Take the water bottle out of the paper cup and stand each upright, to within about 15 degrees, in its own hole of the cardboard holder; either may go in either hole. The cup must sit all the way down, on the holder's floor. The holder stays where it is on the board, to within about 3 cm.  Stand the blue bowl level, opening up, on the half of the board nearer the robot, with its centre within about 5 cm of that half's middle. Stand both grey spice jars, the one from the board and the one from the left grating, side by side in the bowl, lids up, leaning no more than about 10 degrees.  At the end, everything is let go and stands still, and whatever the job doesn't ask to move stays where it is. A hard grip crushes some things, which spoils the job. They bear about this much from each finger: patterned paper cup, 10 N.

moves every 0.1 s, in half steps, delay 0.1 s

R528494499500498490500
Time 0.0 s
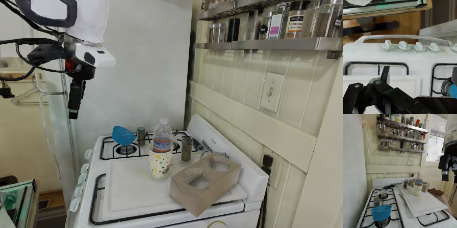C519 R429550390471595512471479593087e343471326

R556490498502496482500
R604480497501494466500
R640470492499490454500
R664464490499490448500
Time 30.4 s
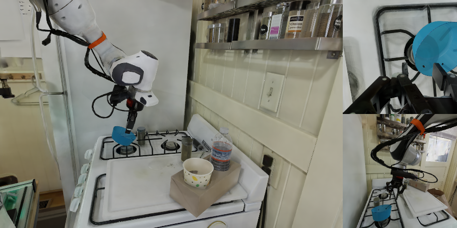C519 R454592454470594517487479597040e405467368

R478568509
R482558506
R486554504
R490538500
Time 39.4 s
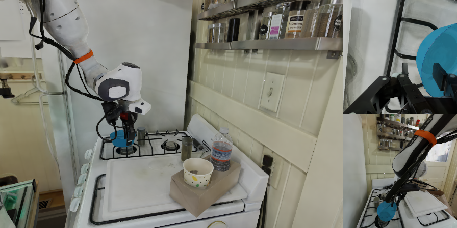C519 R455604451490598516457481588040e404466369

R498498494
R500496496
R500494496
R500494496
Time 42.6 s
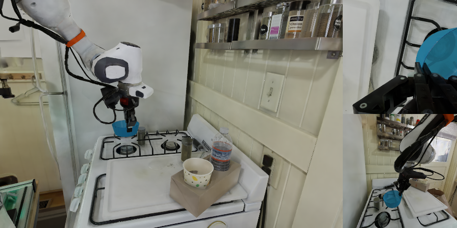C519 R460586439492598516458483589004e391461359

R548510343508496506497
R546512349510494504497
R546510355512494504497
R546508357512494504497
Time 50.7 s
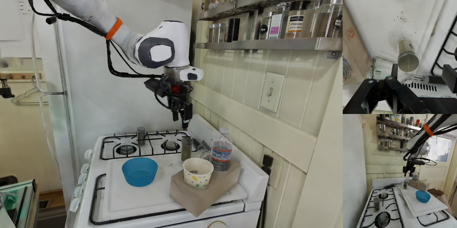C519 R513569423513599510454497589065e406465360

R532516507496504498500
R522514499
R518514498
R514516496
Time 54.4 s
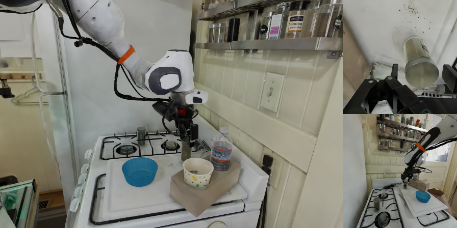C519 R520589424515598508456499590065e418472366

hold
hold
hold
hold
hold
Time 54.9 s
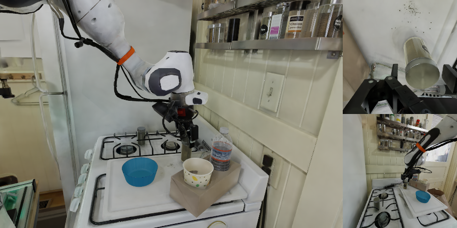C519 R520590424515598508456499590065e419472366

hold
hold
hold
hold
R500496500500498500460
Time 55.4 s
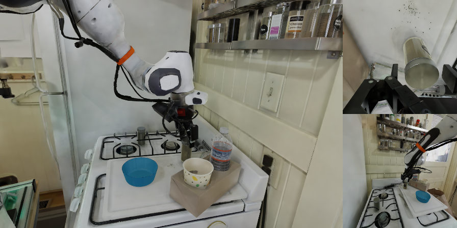C519 R520590424515598508456500590065e419472366

R500496500500498500460
R500496500500500500460
R500496500500500500460
R500498500500500500460
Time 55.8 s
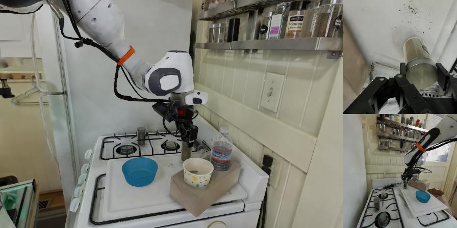C519 R520590424516598508455500590045e419472366

R500498500500500500460
R500498500500500500460
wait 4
R500476500
R500454500
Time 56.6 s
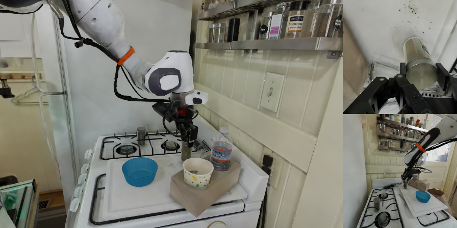C519 R520590424516598508455500590045e418472366

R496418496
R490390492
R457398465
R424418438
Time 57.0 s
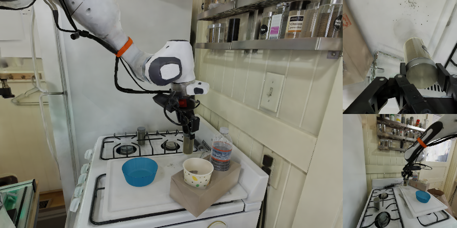C519 R521579424517598508455500589041e414469364

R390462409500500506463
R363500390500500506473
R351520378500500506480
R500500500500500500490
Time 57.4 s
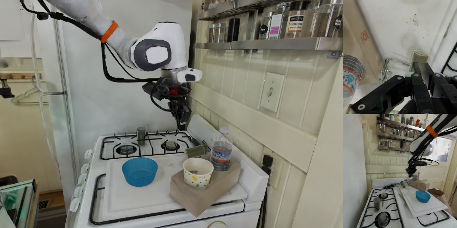C519 R510571414516598507455501589005e402463358

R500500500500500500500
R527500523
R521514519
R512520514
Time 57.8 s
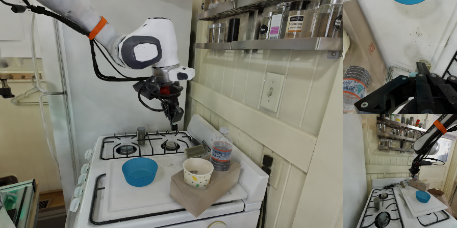C519 R506569410517598507455501589000e396461355

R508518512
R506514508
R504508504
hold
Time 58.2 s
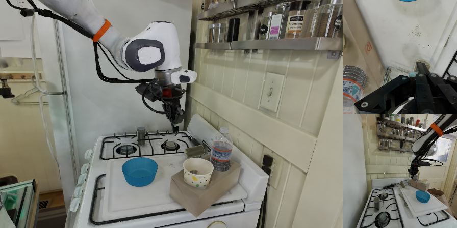C519 R507571412516599507454501589000e399462356

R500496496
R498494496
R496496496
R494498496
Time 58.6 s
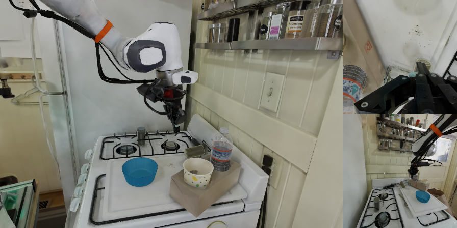C519 R508571412516599507454501589000e400462356

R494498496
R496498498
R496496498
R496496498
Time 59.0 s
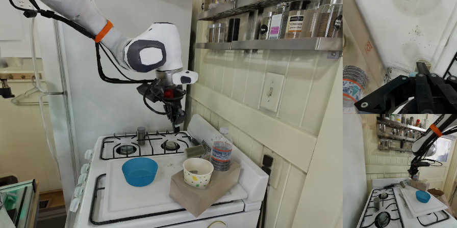C519 R508571412515599507455501589000e400463356

R512512512498504502540
R531528525498506506540
R553550545496510510540
R576570560496514512540
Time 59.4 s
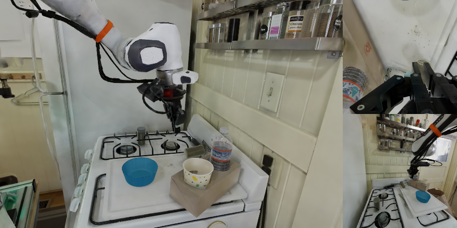C519 R508572413514599506457501590016e402463357

R590586572494514514540
R598594577494516516534
R600596581494516516525
R602594583494516514515
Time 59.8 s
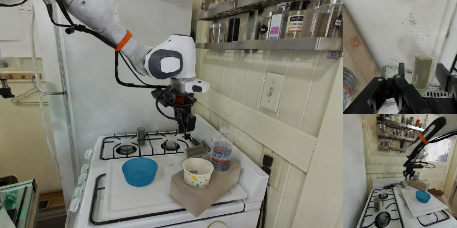C519 R517581421508600504464499593053e415470364

R594584576494514512506
R586576568492512510500
R563556548494506506500
R545536531494504504500
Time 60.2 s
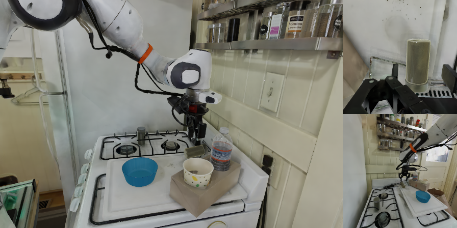C519 R528591430501600502471498596064e430481371

R528522517
R518512510
R512510508
R510514506
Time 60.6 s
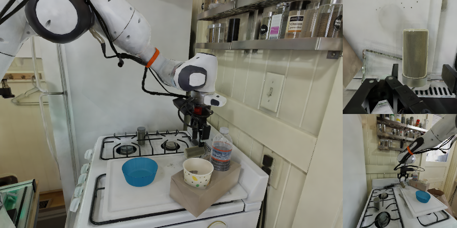C519 R531593432499600501473498596064e434487374

R508516504
R506514502
R504510500
hold
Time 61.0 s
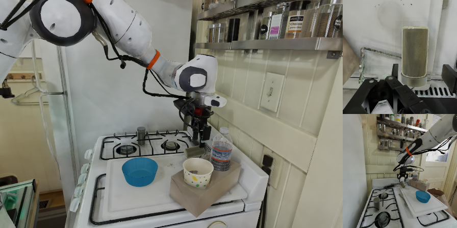C519 R532594433499600500472500596064e435488376

hold
R500494498
R498496500
R496496500
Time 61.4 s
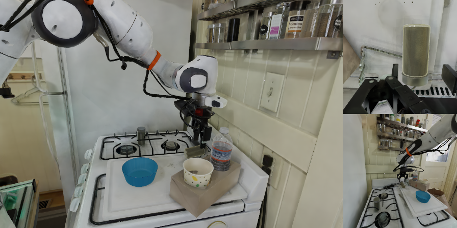C519 R533595433500600499473500596064e435489376

R496498498
R496498498
R496498498
R496498498
R496498498
R506512500500498502500
R516526502500498504500
R522538503
R530548505500498506500
R530552505
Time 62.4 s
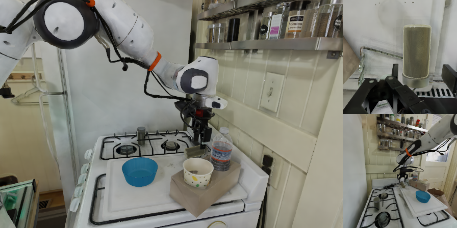C519 R533597433498600499473501596064e436490376

R530552507
R524538507
R520524505
R516512506
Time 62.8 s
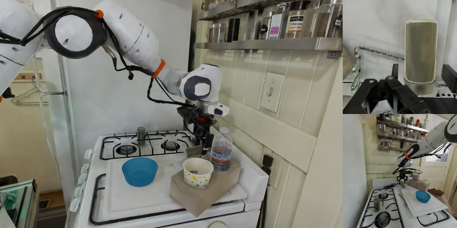C519 R535603433497600498473501596064e439495378

R516506504
R514504504
R510506502
R506506502
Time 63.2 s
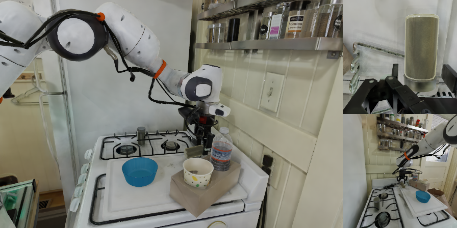C519 R537603434497600498473501596064e440496378

R502506502
R498502504
R496500504
R496498504
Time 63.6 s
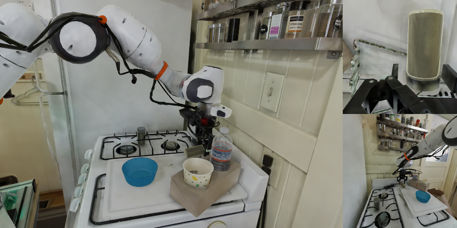C519 R538604433497600498472501596064e441497378

R496498504
R496498504
R496498504
R496498502
R496498502
hold
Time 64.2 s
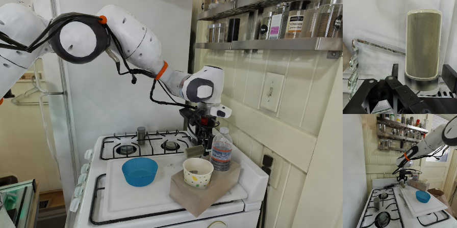C519 R537604434497600499472500596064e441497378

hold
hold
hold
R498498498500500500460
R498498498500500500460
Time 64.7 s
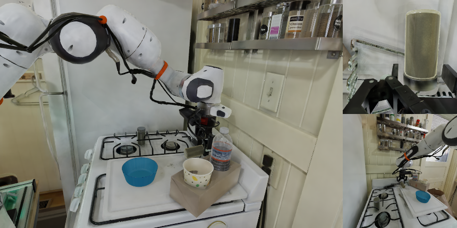C519 R537604434497600499472500596063e441497378

R498498498500500500460
R498498498500500500460
R498498498500500500460
R498498498500500500460
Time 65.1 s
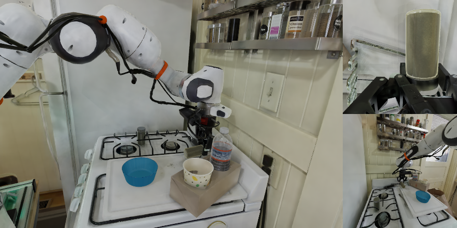C519 R537604434497600499472500596045e441497378

R498498498500500500460
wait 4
R494480496
R490464494
R472442489498506496490
R454430483498510492490
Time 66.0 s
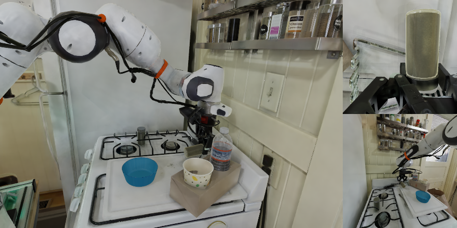C519 R537602434497600499472500596045e440495378

R429420472496518488490
R411416464494524484490
R409424450487536474490
R412432436483546464490
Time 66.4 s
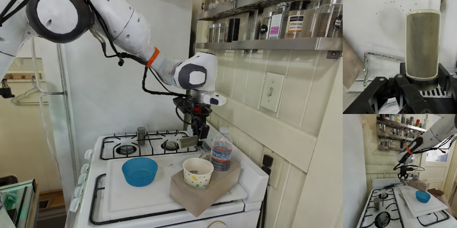C519 R529591432499600499478501598045e432485374

R418446422481556456490
R422454416481560452490
R424460412481562451490
R426462414483564448490
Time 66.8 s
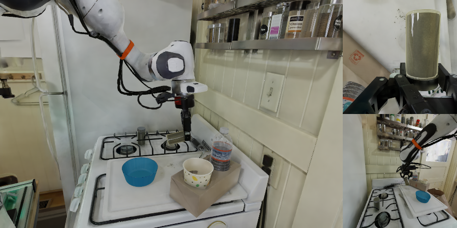C519 R518583421514598486506514599045e416472370

R428464418485564448490
R430466422487562446490
R430470420487560448490
R428472416487558450490
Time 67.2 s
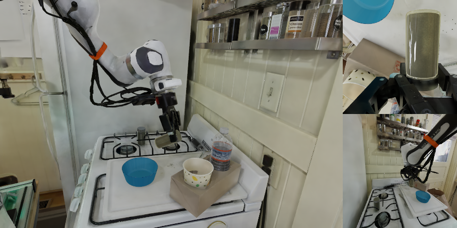C519 R506579409528591468540519590045e404465364

R428474416487556452490
R430478418487556452490
R432480420487554452490
R432484424485554450490
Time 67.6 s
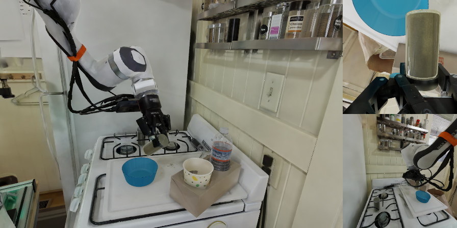C519 R494578395533581451568516572045e396462359

R438484434487548454490
R446484441487542456490
R471484467491526466490
R494482488495514476490
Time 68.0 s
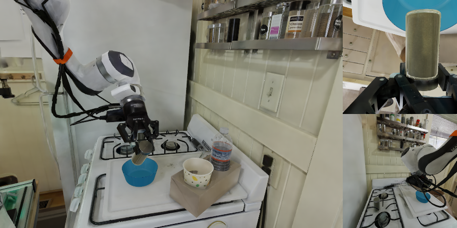C519 R483578383531570436586508550045e392461357

R508482504500504482490
R516480510502500486490
R518482514502498488490
R518482514500496488490
